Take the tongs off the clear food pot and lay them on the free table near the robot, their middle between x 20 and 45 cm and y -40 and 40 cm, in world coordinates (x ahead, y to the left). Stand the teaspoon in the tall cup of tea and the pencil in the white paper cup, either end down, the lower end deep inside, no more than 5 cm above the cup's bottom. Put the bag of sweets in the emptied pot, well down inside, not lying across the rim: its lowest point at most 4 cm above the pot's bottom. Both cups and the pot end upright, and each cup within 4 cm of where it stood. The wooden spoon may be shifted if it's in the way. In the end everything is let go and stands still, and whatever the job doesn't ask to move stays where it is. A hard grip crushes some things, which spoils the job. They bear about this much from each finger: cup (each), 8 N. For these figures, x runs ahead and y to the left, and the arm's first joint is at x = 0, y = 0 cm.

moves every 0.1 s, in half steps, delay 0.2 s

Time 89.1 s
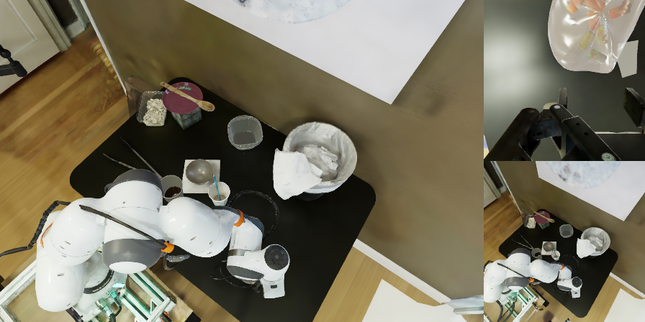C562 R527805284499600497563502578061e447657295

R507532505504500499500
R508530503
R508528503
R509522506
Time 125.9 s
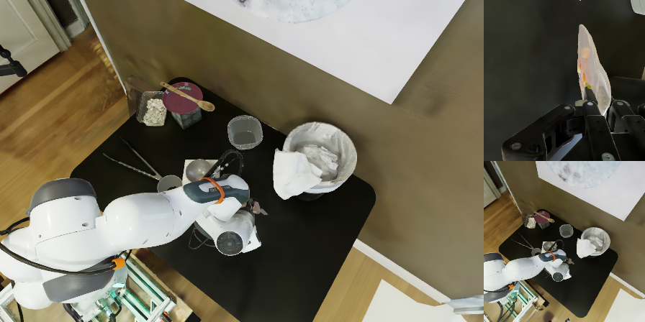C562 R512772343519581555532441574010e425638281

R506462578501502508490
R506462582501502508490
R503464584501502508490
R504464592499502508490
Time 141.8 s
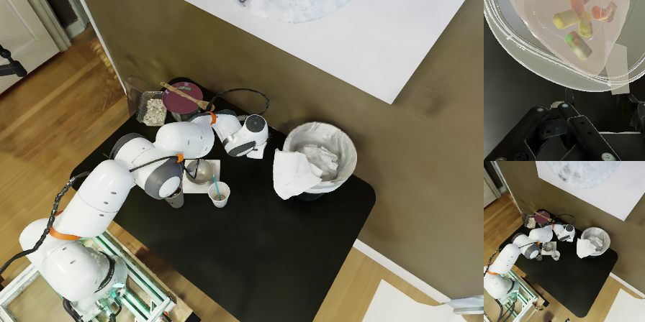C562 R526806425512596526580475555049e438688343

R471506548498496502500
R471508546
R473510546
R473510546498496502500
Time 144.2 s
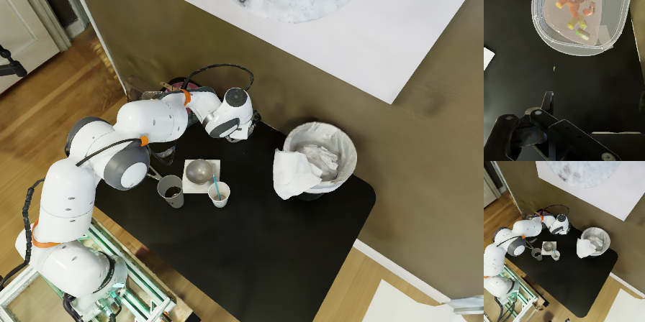C562 R509771425512596526579474556087e423659336

R482498485498492500500
R487498492498492500500
R491496494498492500500
R492494497500494500500
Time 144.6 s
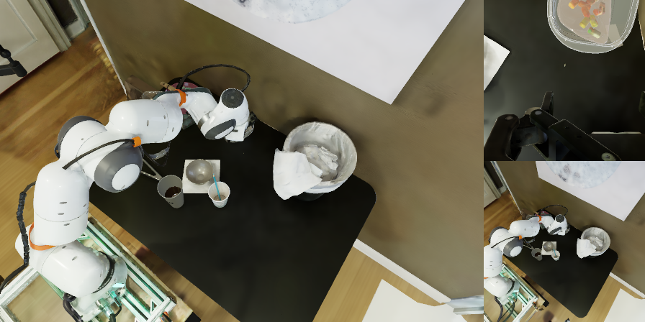C562 R506769422511596526579476556087e421654333

R494494499
R496494499
R498498500
hold
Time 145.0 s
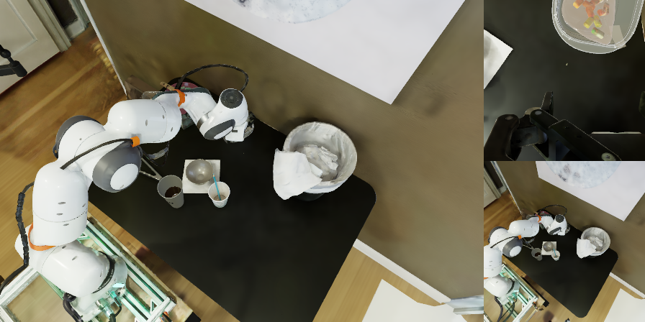C562 R505769421511596525577476559087e420654333

hold
hold
hold
hold
hold
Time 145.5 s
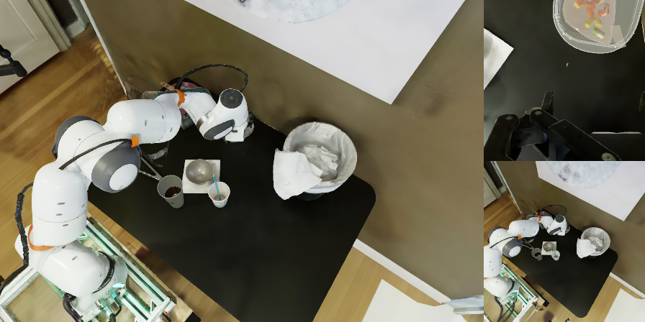C562 R505769421511596526577476559087e420653333

hold
hold
hold
hold
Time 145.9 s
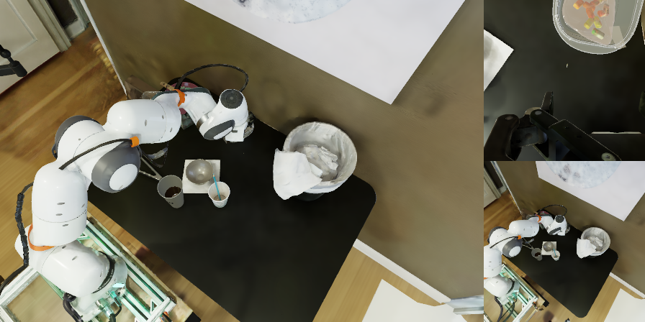C562 R505769421511596526577476558087e420653333

hold
hold
hold
hold
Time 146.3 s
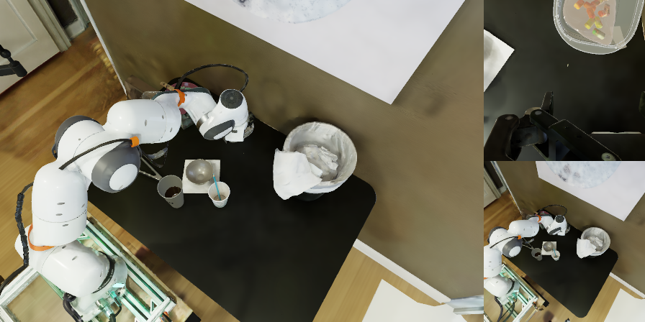C562 R505769421510596526577476559087e420653333

hold
hold
hold
hold
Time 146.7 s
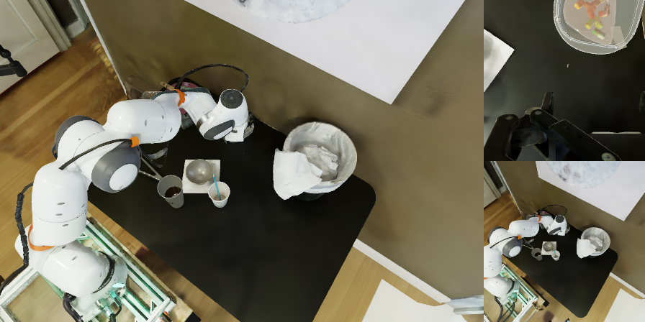C562 R505769421510596526577476559087e420653333

done
